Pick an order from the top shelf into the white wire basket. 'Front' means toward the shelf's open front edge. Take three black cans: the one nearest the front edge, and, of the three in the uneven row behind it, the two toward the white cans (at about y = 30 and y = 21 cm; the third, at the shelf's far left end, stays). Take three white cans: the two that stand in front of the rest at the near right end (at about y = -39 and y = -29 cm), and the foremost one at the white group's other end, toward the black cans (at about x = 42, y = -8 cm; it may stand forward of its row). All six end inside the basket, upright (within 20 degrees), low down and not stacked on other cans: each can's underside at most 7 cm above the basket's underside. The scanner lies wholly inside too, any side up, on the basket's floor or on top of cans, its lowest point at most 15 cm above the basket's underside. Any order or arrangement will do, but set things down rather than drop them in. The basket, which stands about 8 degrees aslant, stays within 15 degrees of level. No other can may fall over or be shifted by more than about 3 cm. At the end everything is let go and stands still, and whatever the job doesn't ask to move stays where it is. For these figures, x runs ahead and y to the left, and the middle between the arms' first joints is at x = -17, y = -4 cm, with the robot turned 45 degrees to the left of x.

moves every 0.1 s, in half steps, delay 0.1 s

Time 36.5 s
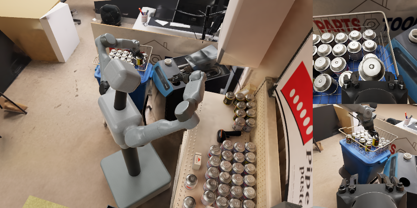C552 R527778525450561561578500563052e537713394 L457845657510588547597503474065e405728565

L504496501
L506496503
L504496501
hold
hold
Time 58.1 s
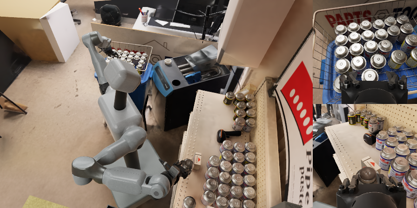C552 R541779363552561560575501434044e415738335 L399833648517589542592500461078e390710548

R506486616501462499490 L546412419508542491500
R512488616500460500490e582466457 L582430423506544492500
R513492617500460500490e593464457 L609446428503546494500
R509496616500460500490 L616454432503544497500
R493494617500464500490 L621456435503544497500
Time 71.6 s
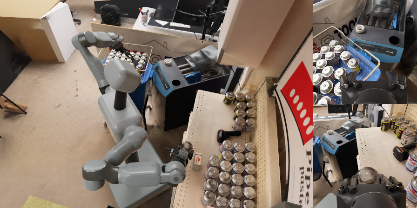C552 R542776390528561574594500465044e431730328 L449807616548584525549498413078e384697526

R479496643500468500490 L597442419503554497500
R468496640500470500490 L589446411503556500500
R459496637500472500490 L583450405503556500500
R449496633500474500490 L576452401503556500500e499498496
R441494630500476500490 L568456395504556501500e499500499
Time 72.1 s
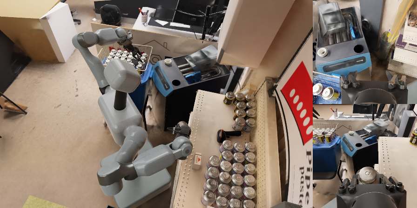C552 R537776424509561579599500488044e451726322 L474793593555583499500499400078e386695524

R432496627500476500490 L563456388504556501500
R430496625500478500490e579454520 L556458384503556503500
R427496625501478501490e579440537 L548462378504556504500
R430500622499480501490 L542466375504554504500
R431502620497480500490 L536468370504554504500e510496501
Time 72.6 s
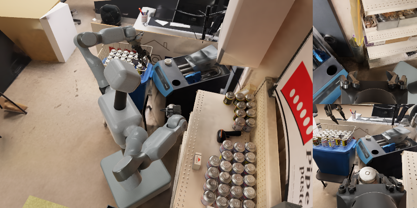C552 R522774456496560580600501505044e471717326 L489782562547585475451501413078e388693522

R430500622499478499490 L532470368504556504500e513498507
R432500616499480501490 L534468367503556506500
R439500609497482500490 L531472370504556507500
R456502584499486499490 L531472370506554506500
R468502561499490499490 L532472371504552504500e548490506
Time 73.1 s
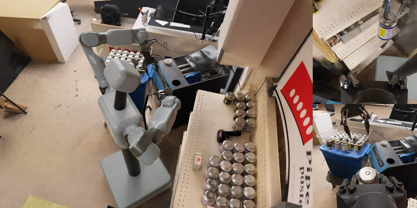C552 R507773485483560578598501521044e488700345 L497775526525588459415500448078e396690522

R486500531 L531490381503542503500e547492510
R497496514 L529508391503530503500
R503494506 L522530407503516503500
R501490504 L520542421501508501500
R501490504 L511542438e525498506
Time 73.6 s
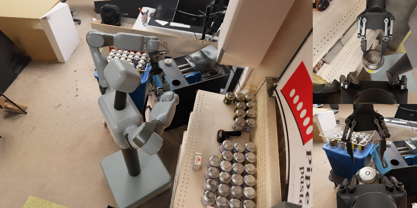C552 R504774490480561576597501524044e491695353 L505776498512589456404500473078e407687520

R501490504 L510536448e523502511
R500492503 L506520472
R500496503 L499508490
hold
hold
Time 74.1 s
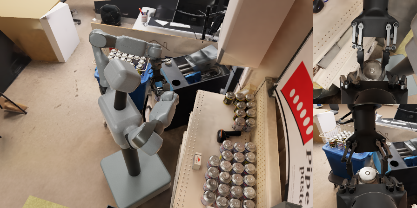C552 R504773490481561577597501524044e490695353 L506781490511589456403499474078e411687521

hold
hold
L500500500500500500460
L500500500500500500460
L500500500500500500460
L500500500500500500460
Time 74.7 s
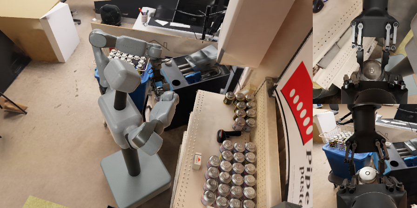C552 R504773491481561577597500524044e490695353 L506781490511589456403499474064e411687521

L500500500500500500460
L500500500500500500460
hold
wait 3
R500500500500500500514
R500500500500500500509
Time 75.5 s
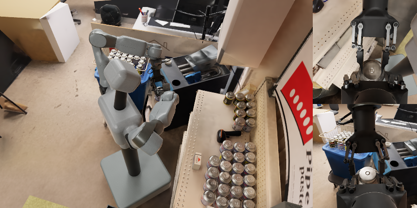C552 R504773491481561577597501524044e490695353 L506781490511589456403499474064e411687521

R500500500500500500507
R499506496
R499506496
R499506496
R503492483 L492498531500498500490
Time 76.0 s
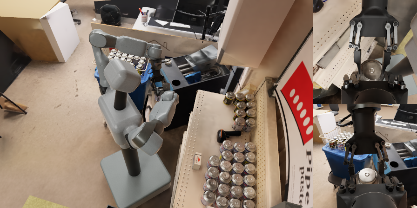C552 R504773491481560577597500524052e490696352 L506782490511589456403499474064e410688522

R507480470 L483500562500496500490
R520464458503504500500 L478502596500484497490
R531458446504510499500 L471504615499474496490
R545460440507520499500 L468508620496460496490e418540543
R554470435507526499500 L468512617496452496490e414544536
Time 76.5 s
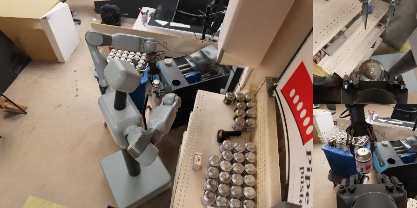C552 R508768480484561578598501519052e484702342 L501782511518589458408500460064e401692527

R559482435507532499500 L471514612496448493490
R565486438508536497500e407534461 L469514610496448493490
R562490438508536497500e395522478 L469514610494448494490
R569492433506538497500 L471514612496446496490
R568492435506538497500 L471512612497446494490e448528499
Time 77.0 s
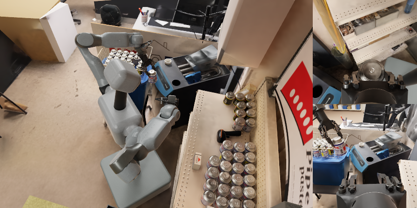C552 R523765464509557582599500489052e465711330 L494786542540586469437502423064e383700530

R568492435506538497500e405512507 L469512613497446494490e455526497
R565494435506536497500e404502523 L469516610497448494490
R569496431506538497500 L466518610497448494490
R568496432504538499500 L463520608496446496490
R565494435504538499500e436494533 L461520608497446497490e511480480
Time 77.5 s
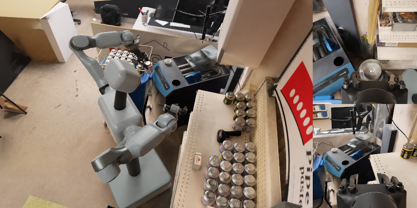C552 R539764448536552577591500458052e445715332 L485791572554584491481501402064e374704529

R556496443504532499500e446488537 L458524605497448497490e525470477
R548500449503528497500 L452530608499448501490
R535500462501520499500 L448534603497446503490
R524498473501514499500 L449534599497446503490e540478503
R514496486503508500500 L446538596497448503490e557472506
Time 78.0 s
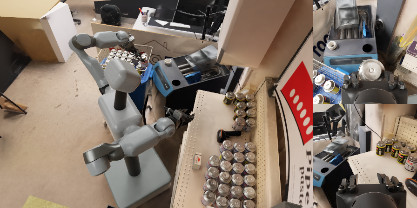C552 R551764437554550568578500438052e435713338 L473798600553583516531498405064e378701527

R506498494 L439542598497448506490
L435546596497448506490
L437548592497448506490e559492531
L437550589496448507490e572492535
L432552591497450511490
